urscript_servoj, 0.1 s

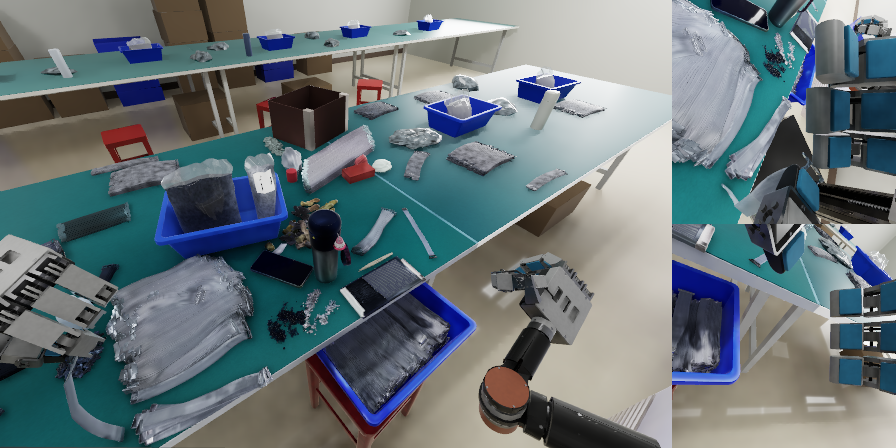R joints 118 -85 23 69 -68 -105 -44, 573 -413 99, 61 27 -75, -25 96 14, 41, tips -100 -62 138, -102 -116 138, -77 -133 134, -50 -149 131. L joints -129 -23 -62 97 7 92 89, 323 368 240, 10 -32 -94, 11 -94 33, 0, tips -98 76 128, -83 90 116, -48 87 89, -24 102 78. Torso joints 490. Base. Head 0 41. Camera 126 1 655, 75 0 -66, 0 -100 1
servoj([2.0541, -1.4783, 0.3974, 1.1967, -1.1889, -1.8377, -0.7751]) # right
rq_move(181) # right
set_thumb([-0.100, -0.062, 0.138]) # right
set_index([-0.102, -0.116, 0.138]) # right
set_middle([-0.077, -0.133, 0.134]) # right
set_ring([-0.050, -0.149, 0.131]) # right
servoj([-2.2580, -0.4069, -1.0742, 1.7003, 0.1156, 1.6132, 1.5563]) # left
rq_move(255) # left
set_thumb([-0.098, 0.076, 0.128]) # left
set_index([-0.083, 0.090, 0.116]) # left
set_middle([-0.048, 0.087, 0.089]) # left
set_ring([-0.024, 0.102, 0.078]) # left
set_torso([0.490])
set_base([0.000, 0.000, 0.0000])
set_head([-0.0002, 0.7173])

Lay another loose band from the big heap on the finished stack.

rq_move(178) # right
set_thumb([-0.100, -0.063, 0.138]) # right
servoj([-2.3188, -0.4344, -0.9859, 1.6906, 0.1376, 1.5821, 1.5716]) # left
set_thumb([-0.098, 0.077, 0.128]) # left
set_index([-0.084, 0.090, 0.117]) # left
set_base([0.000, 0.000, 0.0001])
